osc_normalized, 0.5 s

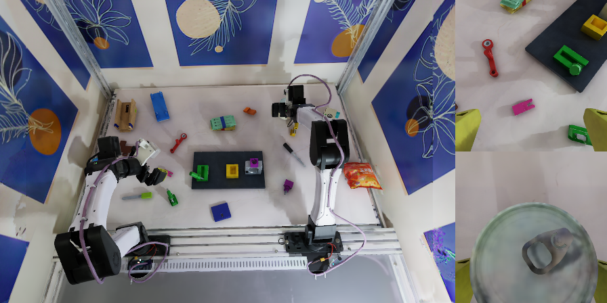R 578 -286 44, 67 -2 -74, -2 -100 1, 92. L 261 250 144, 47 -54 -70, -75 -66 1, 93. Camera -169 -15 949, 51 1 -86, -2 -100 -2

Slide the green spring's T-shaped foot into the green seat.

[-0.153, 0.024, 0.120, 0.003, 0.010, 0.014, -1.00, 0.000, 0.000, 0.000, 0.000, 0.000, 0.000, -1.00]
